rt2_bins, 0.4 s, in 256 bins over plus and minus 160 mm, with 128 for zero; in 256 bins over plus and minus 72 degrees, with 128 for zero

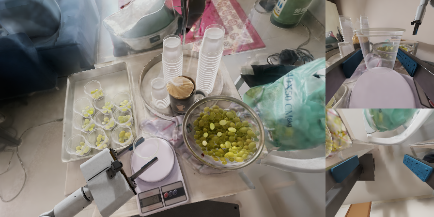R 410 -421 169, 0 1 -100, 1 -100 -1, 94. L 380 121 129, 68 -73 -1, -73 -68 1, 67. Camera 254 2 631, 47 15 -87, 12 -99 -11

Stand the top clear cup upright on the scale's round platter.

0 128 128 128 128 128 128 0 125 128 129 128 127 129 81
